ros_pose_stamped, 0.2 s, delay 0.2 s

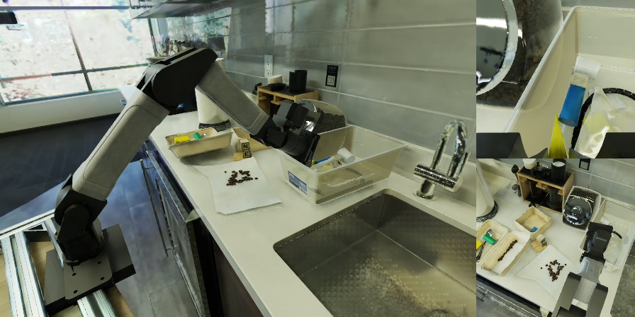R 605 -5 42, 84 15 -52, 15 -99 -5, 25. Camera 73 -462 418, 47 76 -45, 83 -56 -6
pose: {position: {x: 0.6045, y: -0.0052, z: 0.0425}, orientation: {x: -0.870, y: -0.055, z: -0.487, w: 0.058}}
gripper: {position: 0.0246}

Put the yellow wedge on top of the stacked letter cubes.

pose: {position: {x: 0.6097, y: -0.0048, z: 0.0714}, orientation: {x: -0.858, y: -0.057, z: -0.508, w: 0.056}}
gripper: {position: 0.0000}
